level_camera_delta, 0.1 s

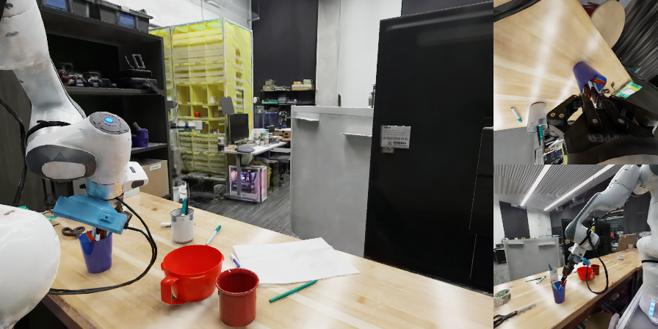R -371 324 726, -32 84 43, -94 -34 -2, 12. Camera 442, 0 21 98, 100 1 0

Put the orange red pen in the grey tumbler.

R504481494500500500488
